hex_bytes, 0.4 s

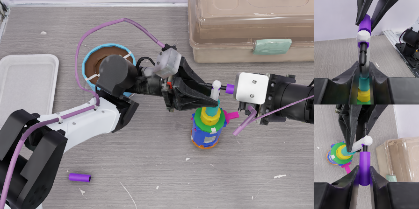R 140 560 287, -74 49 46, 19 -50 84, 18. L 91 615 304, 96 -14 -23, -23 -1 -97, 16. Camera 856, -3 90 42, 100 4 0

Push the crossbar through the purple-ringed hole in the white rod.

81C7F08328127FF7F6F298058047E57F37F97F8FFF
